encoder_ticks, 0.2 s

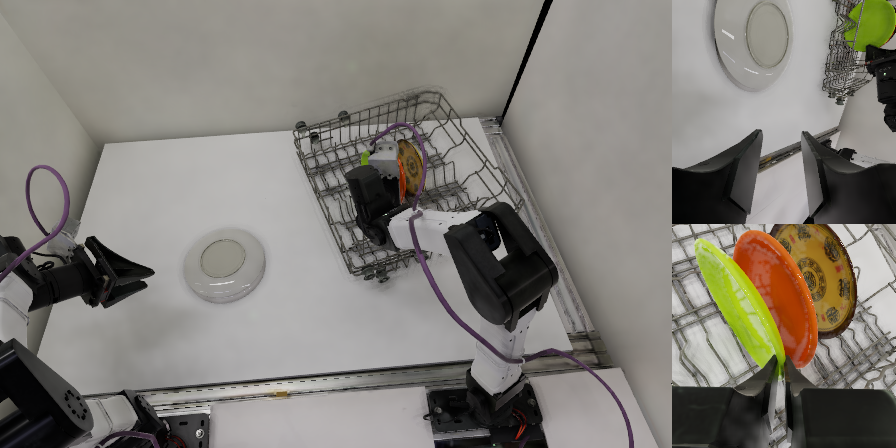R joints 28 107 60 14 46 11, 457 -195 107, 85 -36 -38, -29 -93 23, 5. L joints 34 75 52 -52 53 -4, 254 313 166, 58 -58 -58, 22 -57 79, 39. Camera -118 -34 846, 56 -3 -83, -8 -100 -2
2372,3263,2731,2204,2575,2172,5,2438,2906,2641,1459,2656,2000,39

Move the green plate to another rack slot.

2369,3264,2732,2202,2558,2159,0,2438,2906,2641,1459,2656,2000,40
